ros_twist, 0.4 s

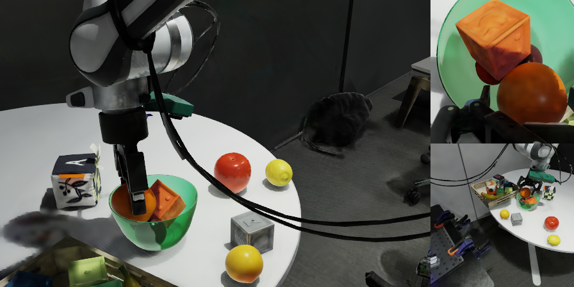R 668 -41 82, -18 15 -97, -72 65 24, 88. Camera 197 559 576, 42 -79 -45, -88 -47 0

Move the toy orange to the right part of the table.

twist: {linear: {x: 0.002, y: 0.000, z: 0.001}, angular: {x: 0.00, y: 0.00, z: 0.00}}
gripper: {position: 0.088}
